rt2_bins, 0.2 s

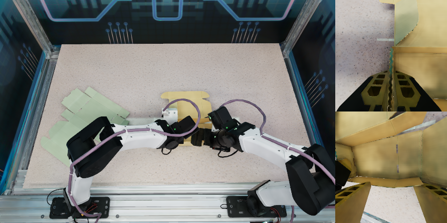R 233 -146 37, 29 31 -91, -3 -94 -34, 83. L 281 -5 30, 57 2 -82, 2 -100 -1, 6. Camera -163 7 951, 50 -1 -86, -1 -100 0

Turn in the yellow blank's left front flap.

0 137 130 130 133 139 133 45 128 128 128 128 128 128 243
